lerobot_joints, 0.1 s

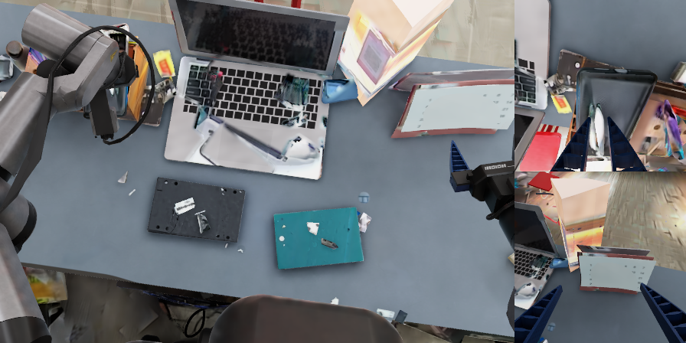R joints -1 -28 -24 -127 133 -71 75, 437 -316 270, 79 21 -57, 27 -96 3, 101. L joints -59 49 -49 -58 -116 -73 54, 511 345 127, 15 7 -99, -30 95 2, 21. Camera 143 12 1163, 22 3 -98, 14 -99 0
{"right_j1.pos": -1.4, "right_j2.pos": -27.9, "right_j3.pos": -23.8, "right_j4.pos": -127.2, "right_j5.pos": 133.0, "right_j6.pos": -71.1, "right_j7.pos": 74.5, "right_grip.pos": 100, "left_j1.pos": -58.9, "left_j2.pos": 49.2, "left_j3.pos": -48.6, "left_j4.pos": -58.2, "left_j5.pos": -116.2, "left_j6.pos": -72.8, "left_j7.pos": 53.8, "left_grip.pos": 21}

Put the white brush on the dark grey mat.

{"right_j1.pos": -1.4, "right_j2.pos": -27.9, "right_j3.pos": -23.8, "right_j4.pos": -127.2, "right_j5.pos": 133.0, "right_j6.pos": -71.1, "right_j7.pos": 74.5, "right_grip.pos": 100, "left_j1.pos": -58.9, "left_j2.pos": 49.3, "left_j3.pos": -48.6, "left_j4.pos": -58.2, "left_j5.pos": -116.1, "left_j6.pos": -72.7, "left_j7.pos": 53.8, "left_grip.pos": 16}
